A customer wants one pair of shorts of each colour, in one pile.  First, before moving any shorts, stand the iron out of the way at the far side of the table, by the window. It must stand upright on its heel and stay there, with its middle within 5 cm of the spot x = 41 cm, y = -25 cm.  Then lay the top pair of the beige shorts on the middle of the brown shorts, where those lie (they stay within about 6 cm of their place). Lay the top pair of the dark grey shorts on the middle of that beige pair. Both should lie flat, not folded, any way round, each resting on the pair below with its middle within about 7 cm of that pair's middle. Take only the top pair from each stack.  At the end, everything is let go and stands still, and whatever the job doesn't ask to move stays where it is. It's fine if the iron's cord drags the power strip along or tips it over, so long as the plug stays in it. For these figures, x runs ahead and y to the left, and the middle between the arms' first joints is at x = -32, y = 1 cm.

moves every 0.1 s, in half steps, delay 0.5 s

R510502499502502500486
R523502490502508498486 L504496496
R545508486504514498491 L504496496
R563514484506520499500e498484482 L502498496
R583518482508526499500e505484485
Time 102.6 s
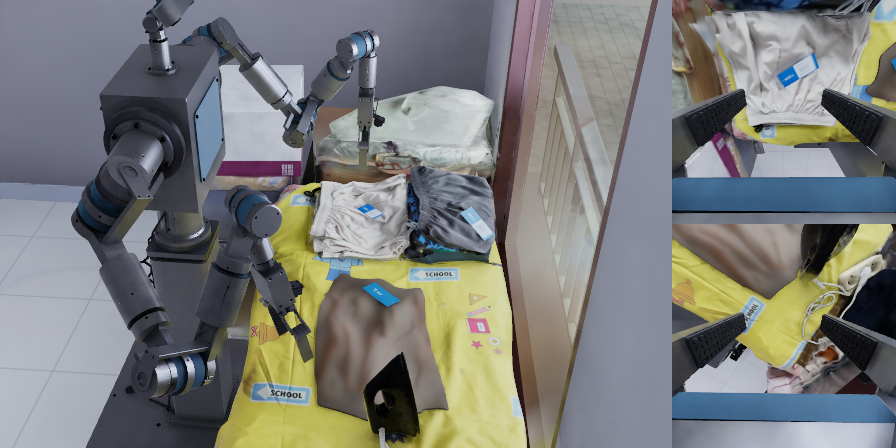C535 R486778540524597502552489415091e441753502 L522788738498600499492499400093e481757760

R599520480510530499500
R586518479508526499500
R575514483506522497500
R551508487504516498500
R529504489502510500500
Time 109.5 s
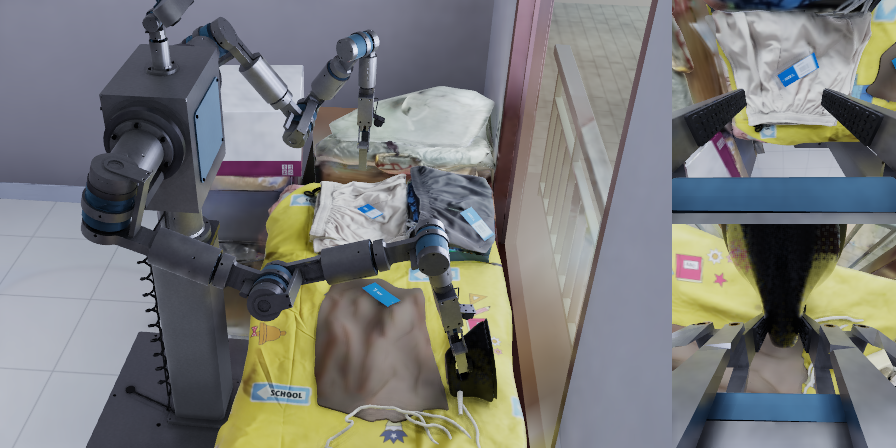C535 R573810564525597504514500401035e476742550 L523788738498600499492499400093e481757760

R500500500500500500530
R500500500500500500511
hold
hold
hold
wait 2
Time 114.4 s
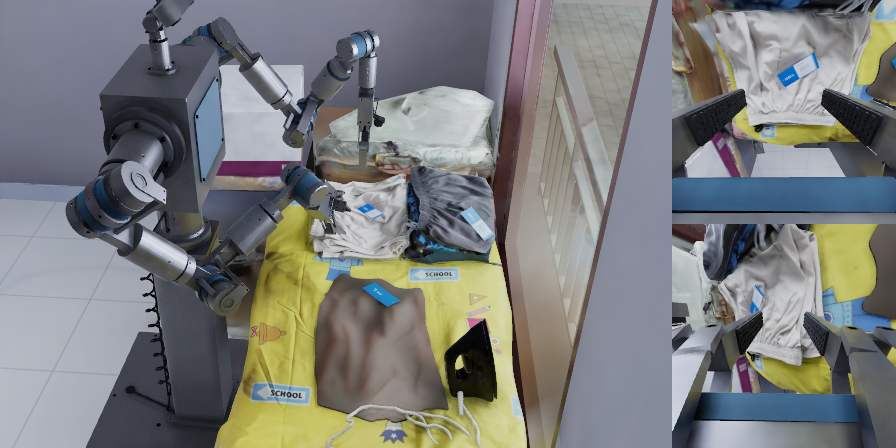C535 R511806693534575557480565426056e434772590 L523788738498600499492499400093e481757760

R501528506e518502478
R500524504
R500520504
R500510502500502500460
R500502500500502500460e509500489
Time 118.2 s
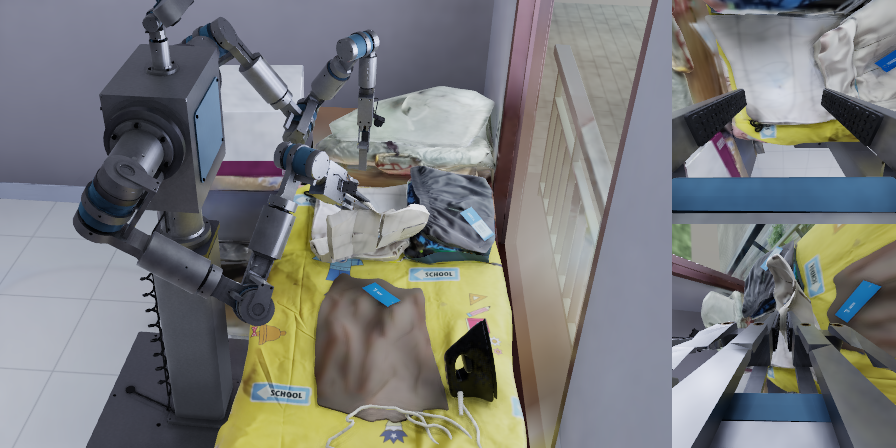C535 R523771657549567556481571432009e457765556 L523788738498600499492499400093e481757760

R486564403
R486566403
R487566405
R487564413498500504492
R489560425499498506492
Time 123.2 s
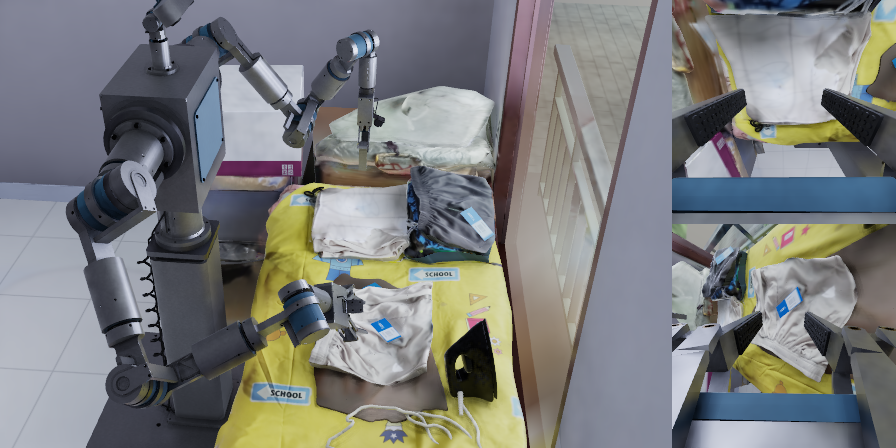C535 R522796592539569561519559421057e424765505 L523788738498600499492499400093e481757760

R542494637479458446500
R542492637479458446500
R539492633479458446500
R539494635479458446500
R539494633479460448500
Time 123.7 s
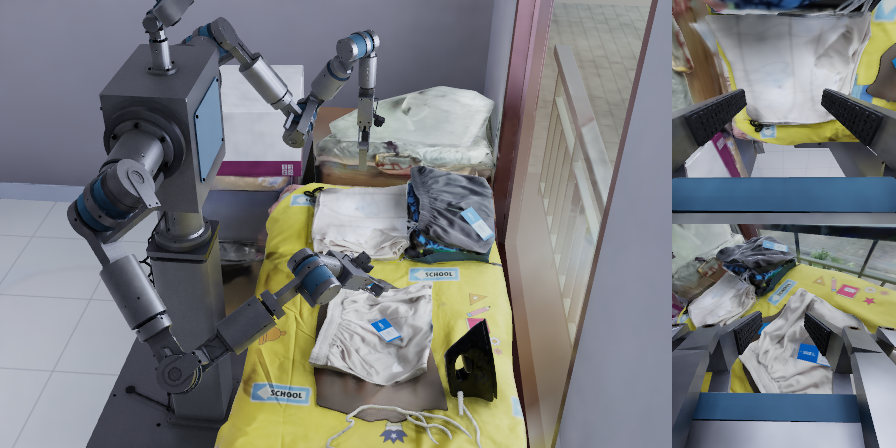C535 R533796627548560564572516432057e437770520 L523788738498600499492499400093e481757760

R537492629479460448500
R533492607484466455500
R525496588487474467500e522492576
R516492561492482479500e501508568
R506492538497490488500
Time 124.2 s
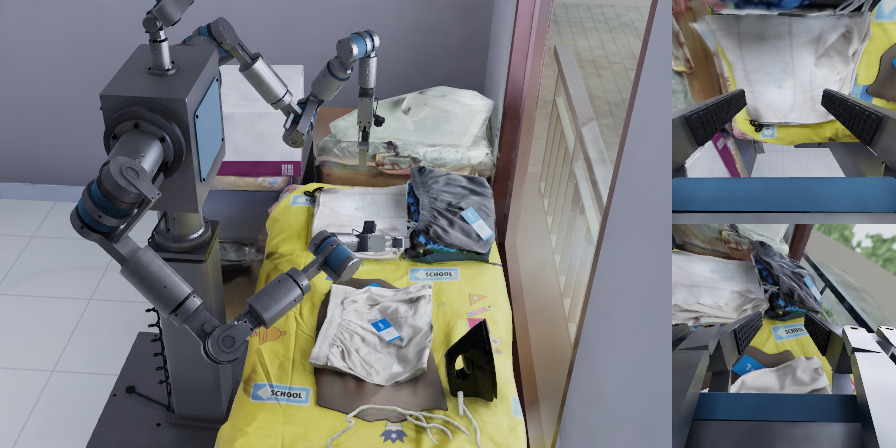C535 R546795666549548573585455472057e452768540 L523788738498600499492499400093e481757760

R502496518499496494500
R502498504
hold
hold
hold
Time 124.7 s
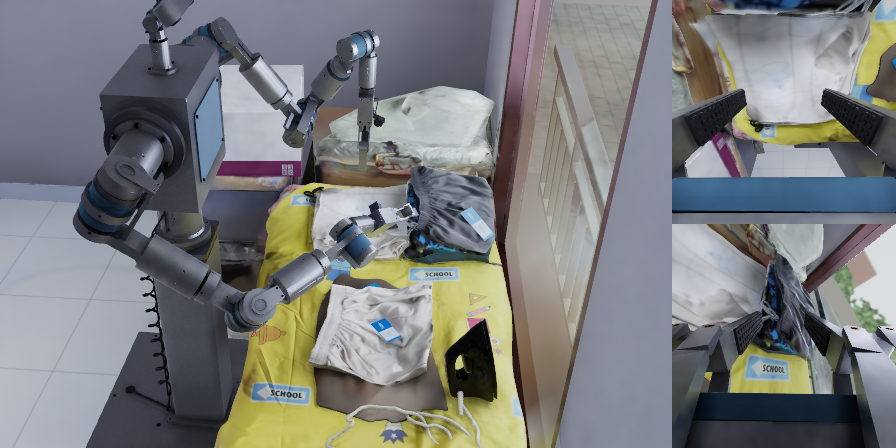C535 R551795682546544577575434493057e459765552 L523788738498600499492499400093e481757760

R505504508
R509510513
R516520524
R523528534e492504559
R519522530e490504559
R516520524
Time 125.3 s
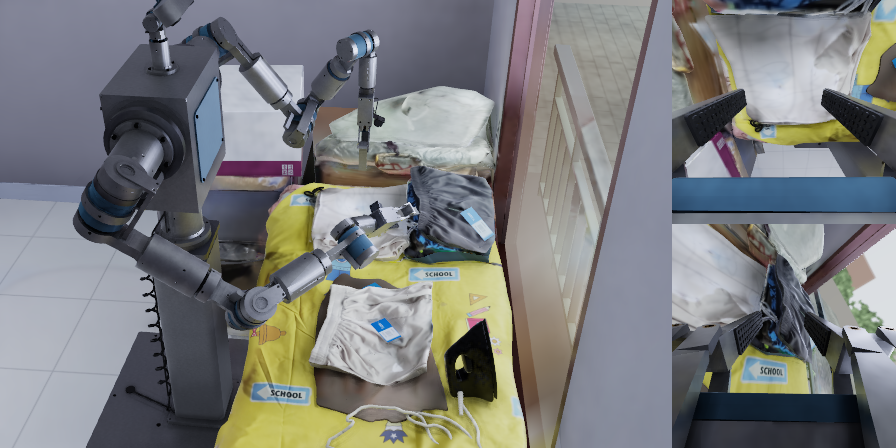C535 R551795684546544577574434493057e459765557 L523788738498600499492499400093e481757760

R514516521
R514514521
R512512517
R508508515
R505504508500500500460
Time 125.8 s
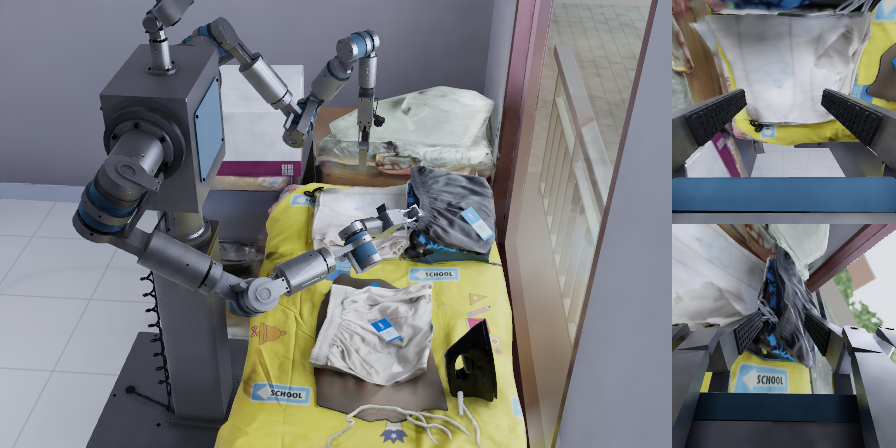C535 R557802690546544577574433493057e458764566 L523788738498600499492499400093e481757760

R500500502500500500460
R500500500500500500460
R500500500500500500475
R500500500500500500485
R500500500500500500486
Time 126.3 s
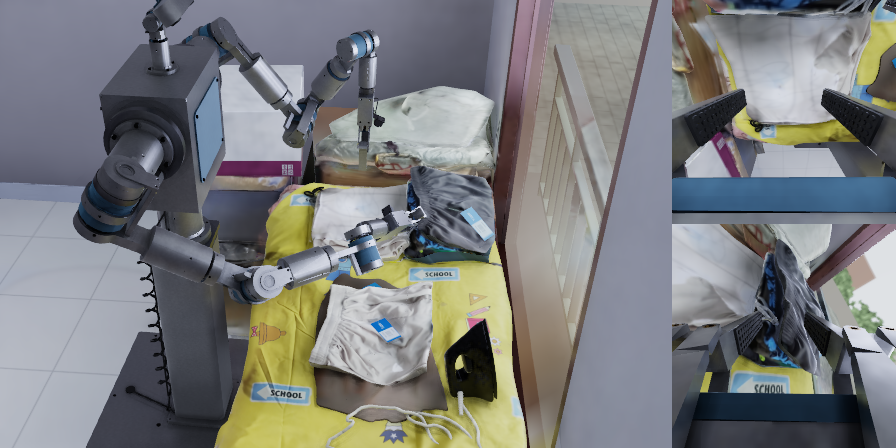C535 R559804694546544577574433493046e459763571 L523788738498600499492499400093e481757760

R500500500500500500486
hold
hold
hold
hold
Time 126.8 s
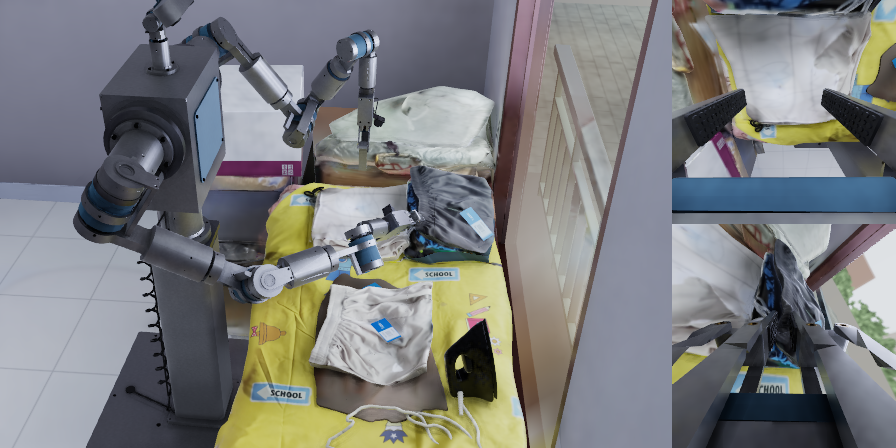C535 R559804693546543577574433493015e461761572 L523788738498600499492499400093e481757760

R500496502494500501490
R500492502488500501490
R500484502474498505490
R502476504465498508490
R504470504460498504490e538430559
R502468504462500504490e525428574
R498474504476500504490
R500476502488500501490
R497460494500500502490
R495440488510500503490
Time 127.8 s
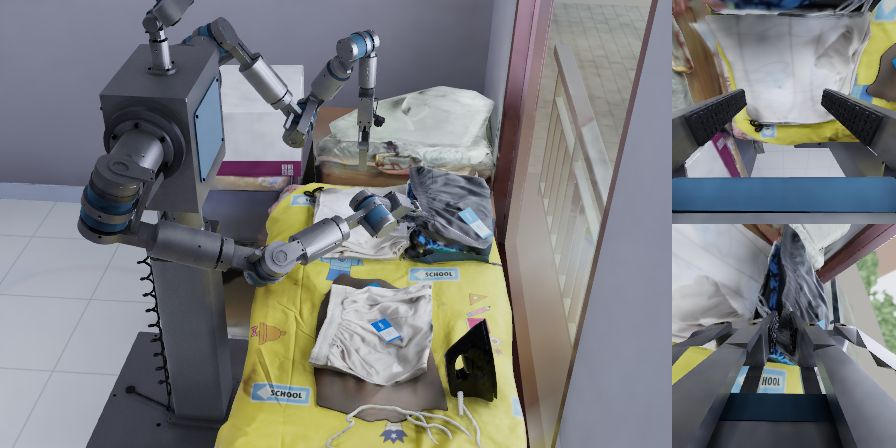C535 R559800694543564564578438510014e468751576 L523788738498600499492499400093e481757760

R496418476517502504490e499516470
R493400469519502506490e497518470
R488394463515502505490
R484396459512502503490
R480396456506500501490
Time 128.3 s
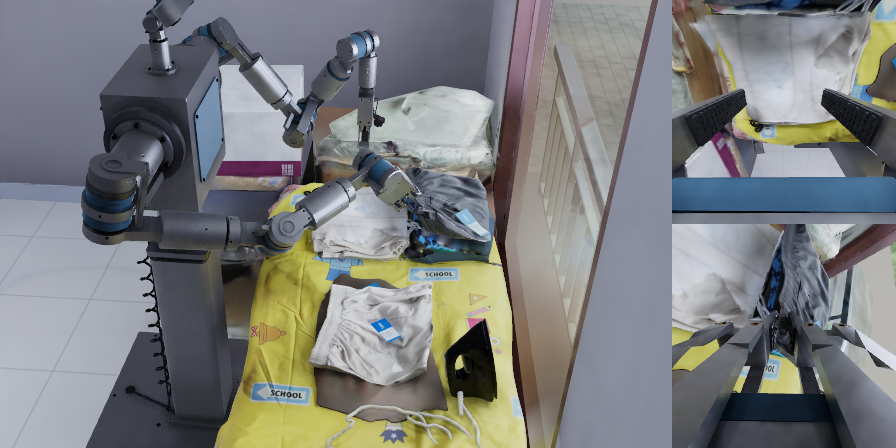C535 R558791693541571558580442515013e472742582 L523788738498600499492499400093e481757760

R475400450
R473398450e510482495
R473400450e500488518
R473414446
R470426445
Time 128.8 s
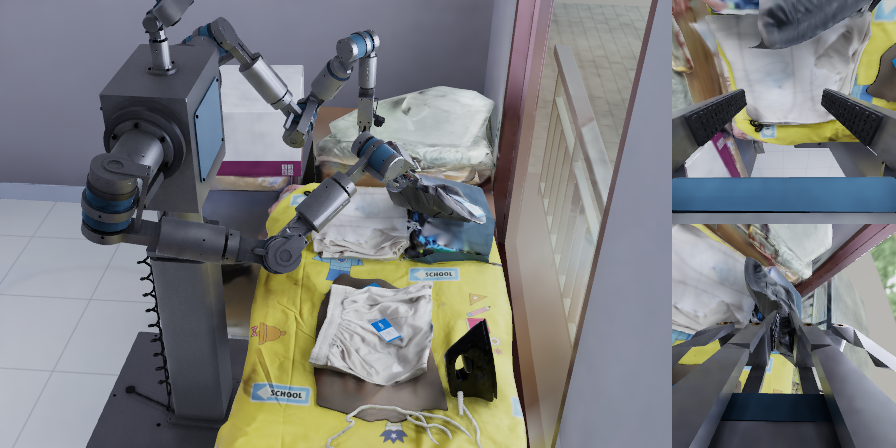C535 R553761682538565566582444507011e474742574 L523788738498600499492499400093e481757760

R470466445500506500490
R470504443498510498490
R470546437496512498490
R467574433496514498490e451582475
R460580424500510498490e436594464
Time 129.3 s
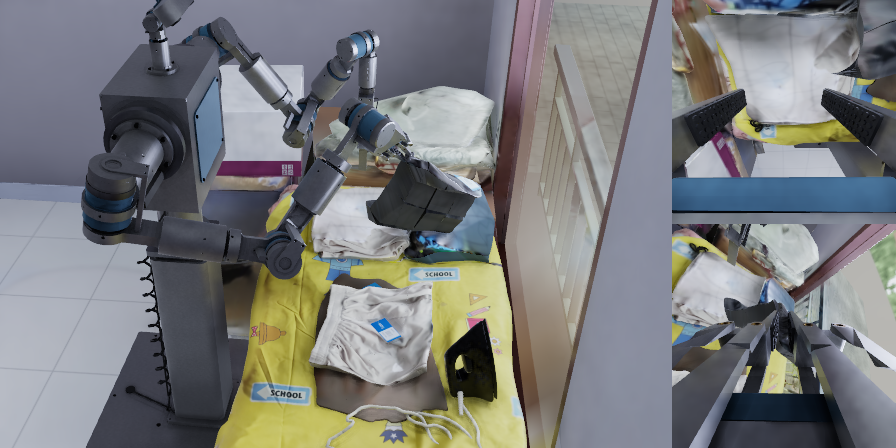C535 R546738669538565566583444507011e475741572 L523788738498600499492499400093e481757760

R458574418506504497490
R457570410506502497490
R455564412506500497490
R455564408506502497490
R453564410508502497490
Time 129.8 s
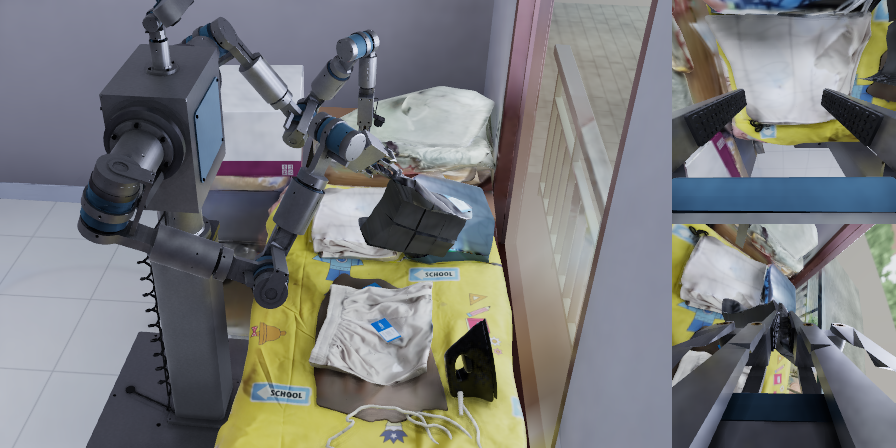C535 R536750650547564561581441500011e464756562 L523788738498600499492499400093e481757760

R453566412508500497490
R453566414508500499490
R460564420506502499490
R461560430504502500490
R461562434504502500490
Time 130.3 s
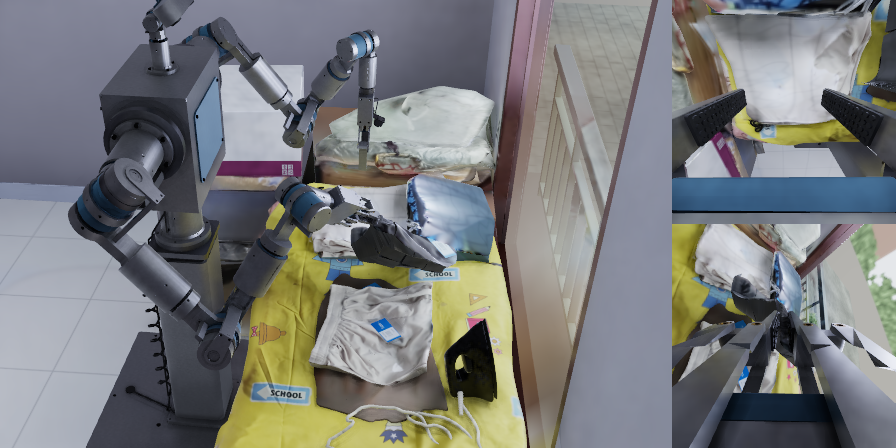C535 R525765628549558564578438496011e442773546 L523788738498600499492499400093e481757760

R463562435506500499490
R464562437506500499490
R463562435506502499490
R466558439506502499490e407478471
R466556441506502499490e419476476
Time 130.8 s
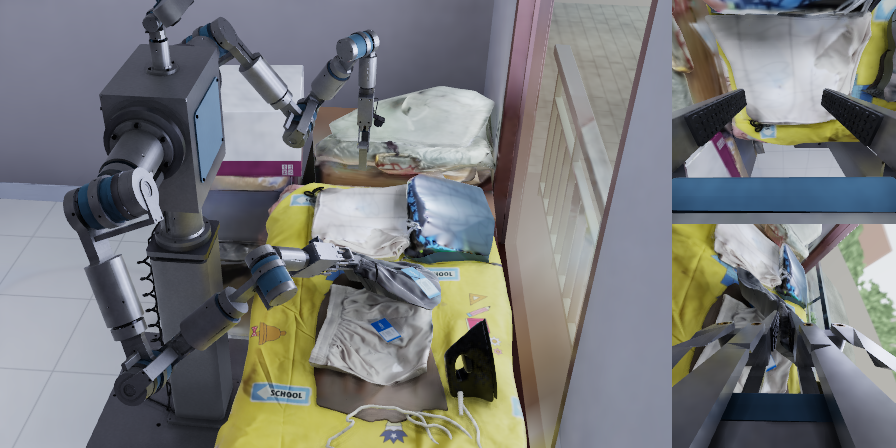C535 R513782606551553568576436492011e408780529 L523788738498600499492499400093e481757760

R475542450
R480532460504500500490
R484526463
R485526465504502500490
R484524463506502497490
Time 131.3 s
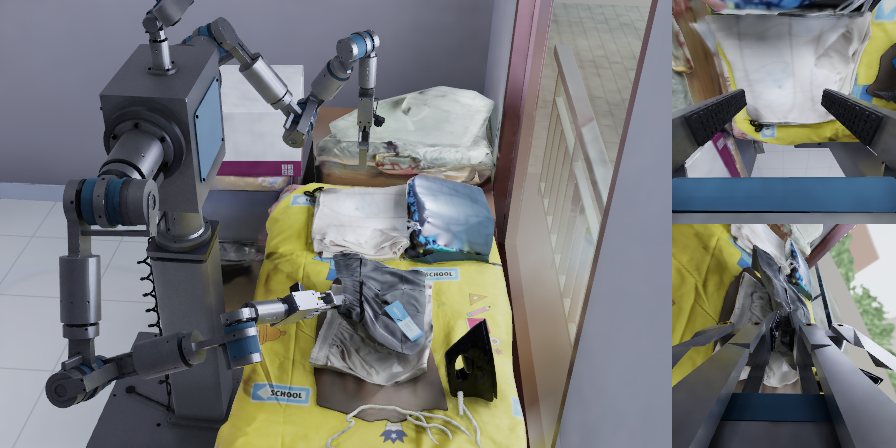C535 R505797590553548570574434489012e385777523 L523788738498600499492499400093e481757760

R484524463
R489518471504500500490
R492514477
R495506488
R500502496
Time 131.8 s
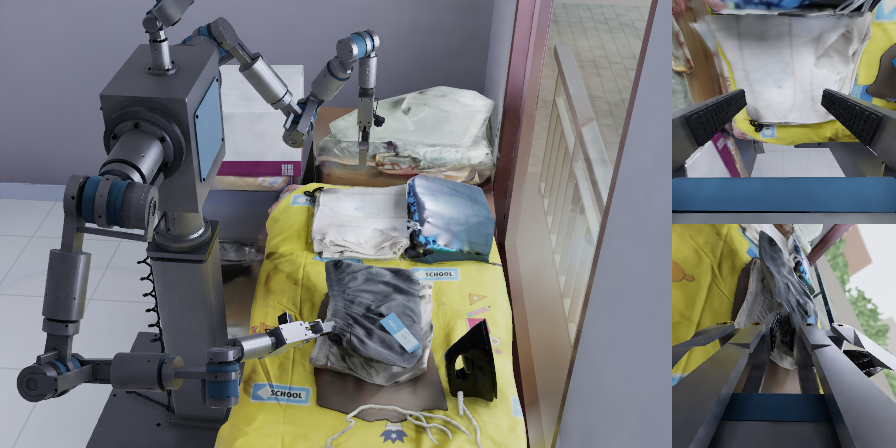C535 R501803581554545571573433487012e376774521 L523788738498600499492499400093e481757760

hold
hold
hold
hold
R500500500500500498540
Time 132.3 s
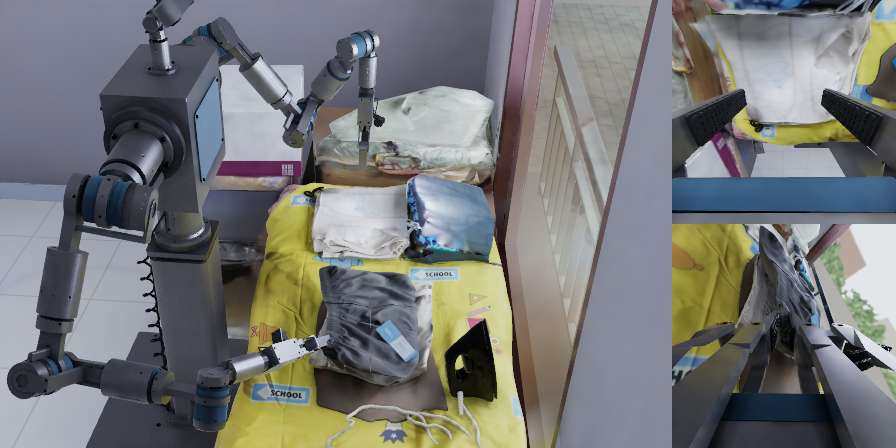C535 R499806576554543572573433485012e373773521 L523788738498600499492499400093e481757760

R500500500500500498540
R500500500500500500533
R500500500500500500513
hold
hold
hold
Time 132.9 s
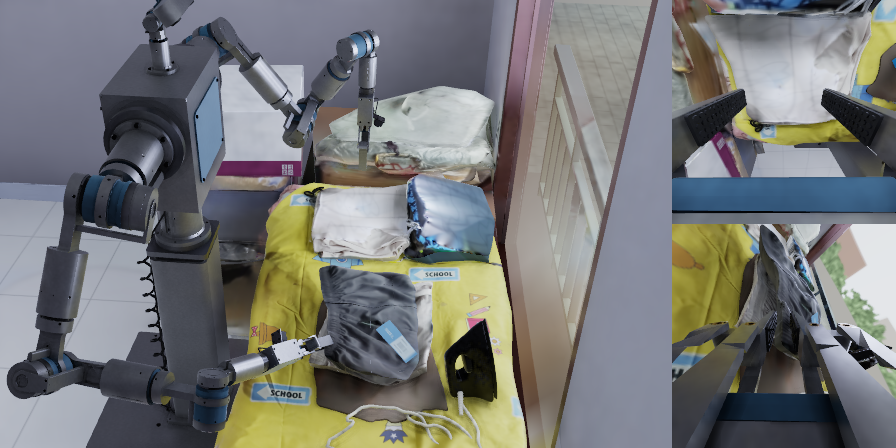C535 R499806576554543572572433486044e373773521 L523788738498600499492499400093e481757760

hold
R493494495
R489488489
R480478478
R473470469
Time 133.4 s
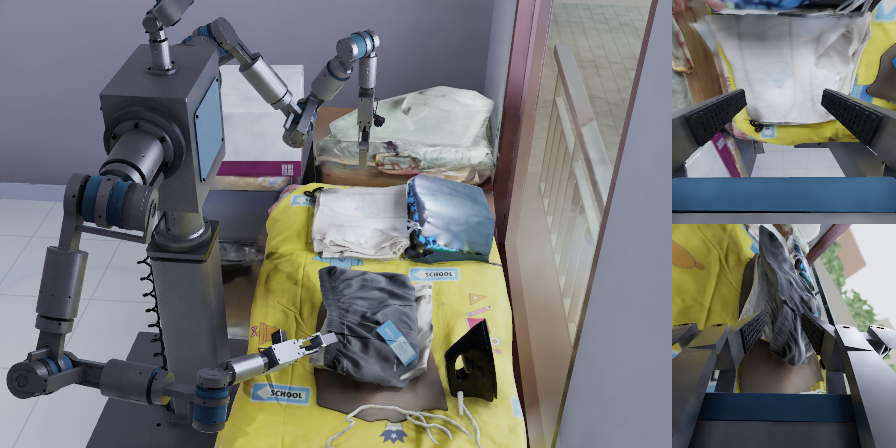C535 R499806576554543572573433486050e373772521 L523788738498600499492499400093e481757760

R476460460
R483452453
R493452452
R497454454
R499468468
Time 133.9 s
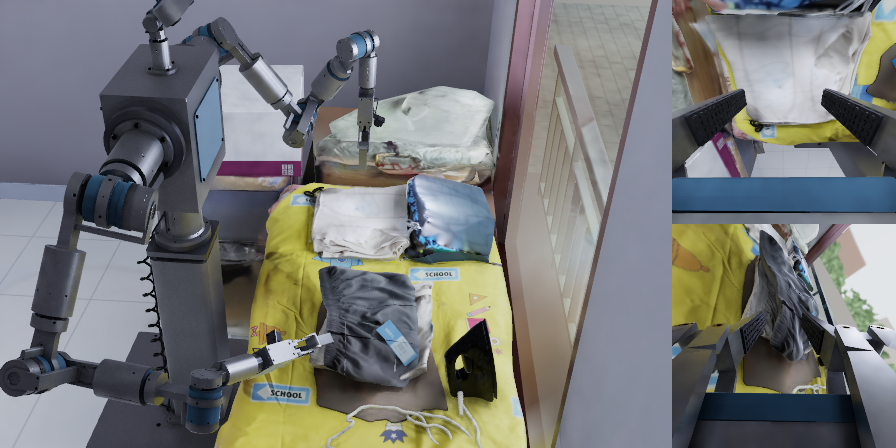C535 R495802571555543572572433485050e370770518 L523788738498600499492499400093e481757760

R500480482
R501490492
hold
hold
hold
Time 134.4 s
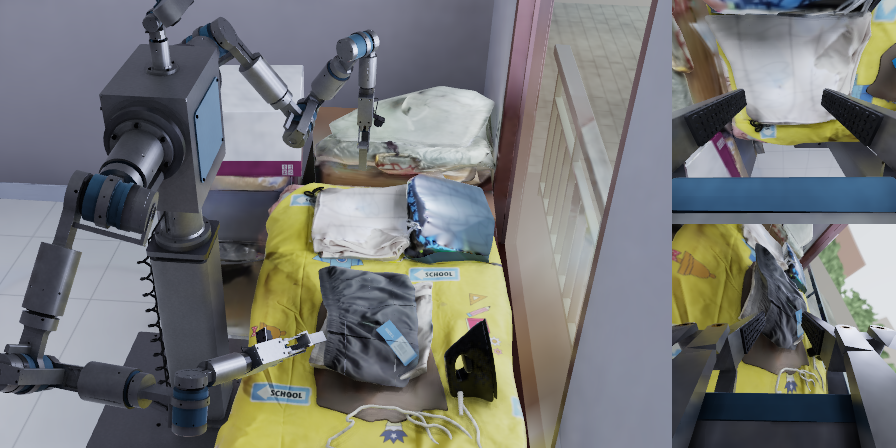C535 R493790560555543572572432485050e369765511 L523788738498600499492499400093e481757760

hold
hold
hold
hold
hold
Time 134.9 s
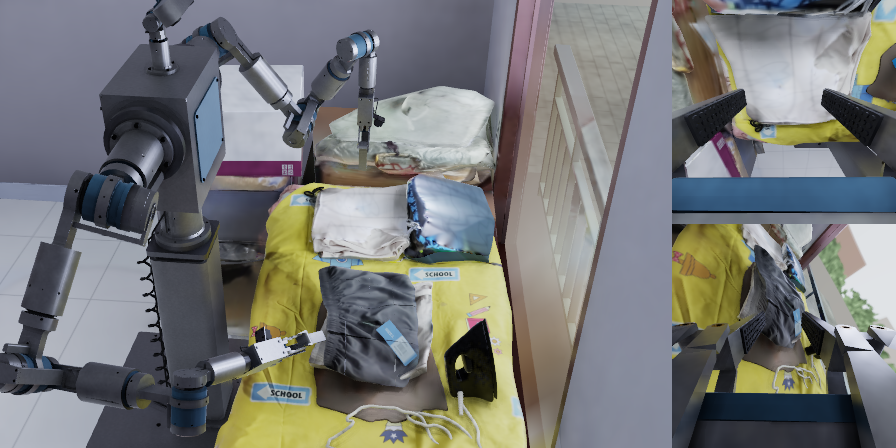C535 R493789559555543572573433485050e369764510 L523788738498600499492499400093e481757760

hold
hold
hold
hold
hold
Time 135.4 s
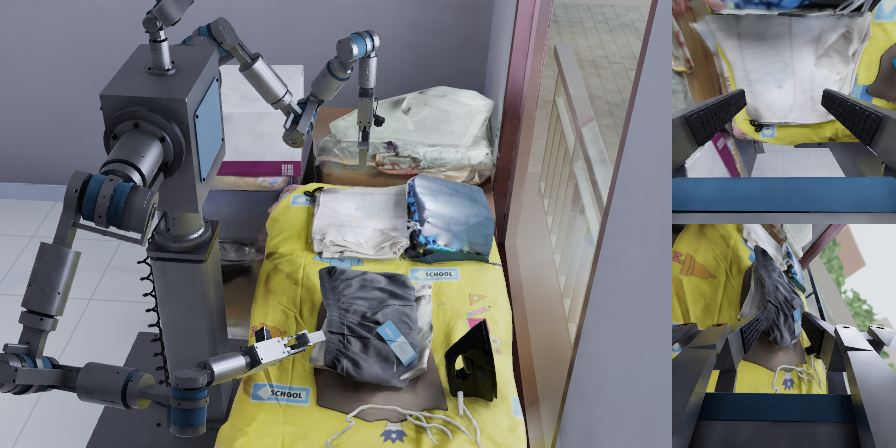C535 R493789559555543572573433485050e369764510 L523788738498600499492499400093e481757760

done
